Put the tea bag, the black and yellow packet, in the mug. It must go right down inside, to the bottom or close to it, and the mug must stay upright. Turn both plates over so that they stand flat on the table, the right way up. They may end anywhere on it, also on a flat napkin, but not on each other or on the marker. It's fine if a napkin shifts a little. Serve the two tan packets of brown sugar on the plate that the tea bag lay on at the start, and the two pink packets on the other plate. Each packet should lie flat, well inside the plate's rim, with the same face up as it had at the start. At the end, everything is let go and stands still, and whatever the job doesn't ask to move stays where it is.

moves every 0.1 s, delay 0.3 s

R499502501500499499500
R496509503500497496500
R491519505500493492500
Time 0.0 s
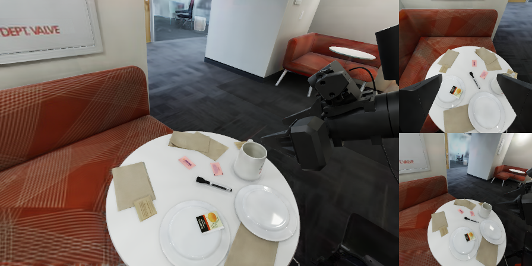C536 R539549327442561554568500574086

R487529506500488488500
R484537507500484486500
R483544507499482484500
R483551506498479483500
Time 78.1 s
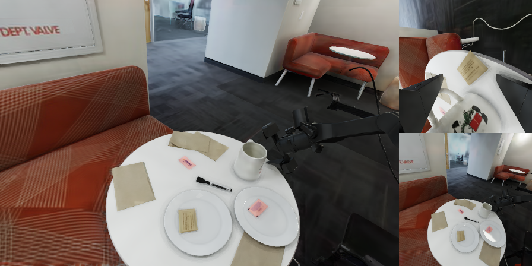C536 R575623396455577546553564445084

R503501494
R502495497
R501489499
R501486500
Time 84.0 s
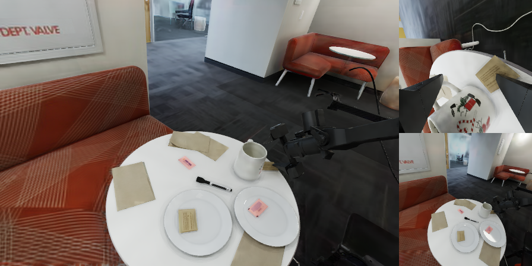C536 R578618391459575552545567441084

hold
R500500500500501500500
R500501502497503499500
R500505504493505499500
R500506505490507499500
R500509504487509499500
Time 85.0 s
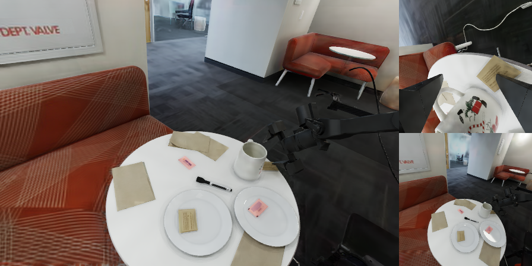C536 R578620393467584543538554424084

R502507495483514494500
R503506493483514493500
R504504491484513492500
R504502489485512492500
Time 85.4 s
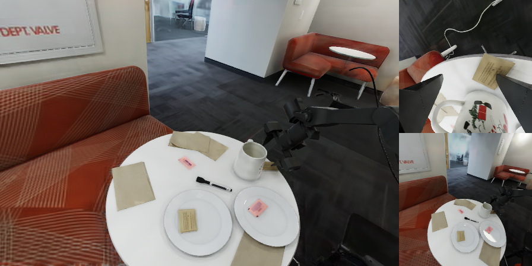C536 R579623392478594526524531408084

R504500489488511492500
R504499490490509493500
R503499491492508494500
R502499493494506495500
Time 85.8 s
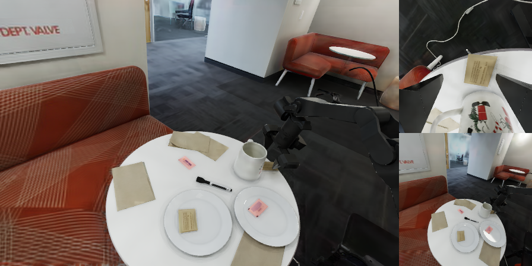C536 R580624388492599508511509401084

R501500496496504497500
R501500498
hold
hold
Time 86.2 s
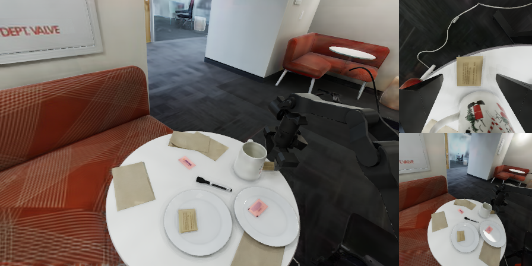C536 R581624385499600500502500400084

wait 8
R500505501500500500493
R500510501500499500493
R501508500500499500495
R501508500500500500496
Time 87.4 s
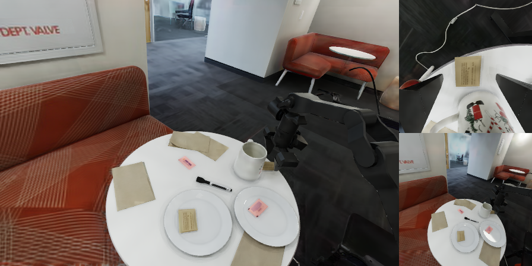C536 R581624385500600499502500400082

R500508501500500500492
R500507501
R500507500498500500500
R499507500
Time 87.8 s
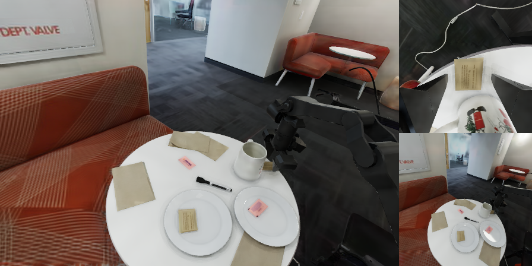C536 R581627386499600500503500400068

R499506500
R500504499
R501502500
R501501500499500500471
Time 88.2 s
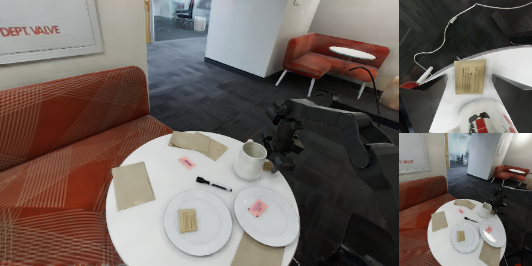C536 R581630386500600498503498400070

R500501499499500500471
R500500500500500500485
hold
hold
